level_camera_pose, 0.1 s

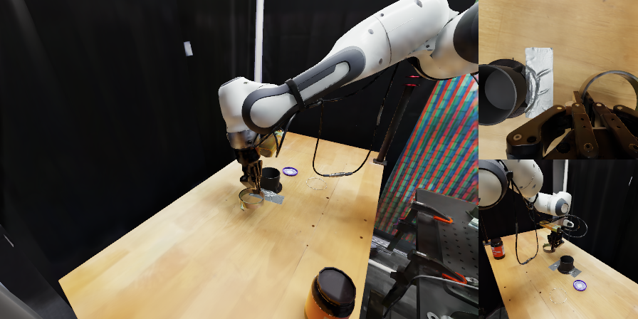R 54 410 510, 23 97 -11, -43 0 -90, 5. Camera 478, -1 50 87, 100 1 0
R514603378523597489457500410005

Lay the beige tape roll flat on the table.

R511610379524596488457499410000
